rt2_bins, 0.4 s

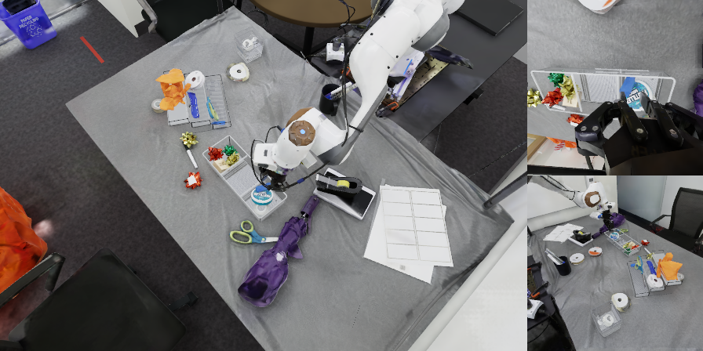R 766 65 93, 13 -21 -97, 8 98 -20, 33. Camera 1107 418 1129, -30 -33 -89, -74 67 0

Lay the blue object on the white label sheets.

0 128 128 127 128 127 128 161
